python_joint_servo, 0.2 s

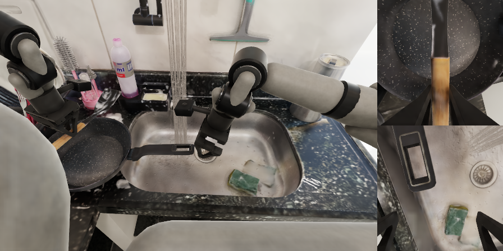R joints -50 33 -55 -125 60 86 1, 393 10 279, 8 23 -97, 95 -30 0, 89. L joints -65 81 -59 -108 66 75 -20, 394 374 315, 2 -2 -100, -37 -93 1, 19. Torso joints 680. Base. Camera 65 60 682, 70 0 -72, 1 -100 1
right.servo_j([-0.878, 0.568, -0.967, -2.178, 1.052, 1.502, 0.025])
right.gripper.move(0.089)
left.servo_j([-1.128, 1.408, -1.033, -1.880, 1.154, 1.313, -0.357])
left.gripper.move(0.019)
torso.move(0.680)
base.move(0.000, 0.000, 0.000)

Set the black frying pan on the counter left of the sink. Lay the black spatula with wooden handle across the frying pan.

right.servo_j([-0.924, 0.725, -1.036, -2.193, 0.999, 1.408, -0.054])
right.gripper.move(0.090)
left.gripper.move(0.000)
